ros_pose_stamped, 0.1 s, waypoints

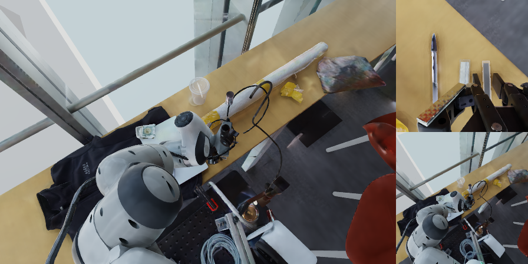R 440 -285 15, -30 -32 -90, -73 69 0, 26. Camera 231 -21 967, 34 -24 -91, -57 -82 0
pose: {position: {x: 0.4396, y: -0.2848, z: 0.0155}, orientation: {x: 0.386, y: -0.895, z: 0.089, w: 0.206}}
gripper: {position: 0.0255}

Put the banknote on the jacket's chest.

pose: {position: {x: 0.4403, y: -0.2833, z: 0.0202}, orientation: {x: 0.377, y: -0.900, z: 0.083, w: 0.200}}
gripper: {position: 0.0251}
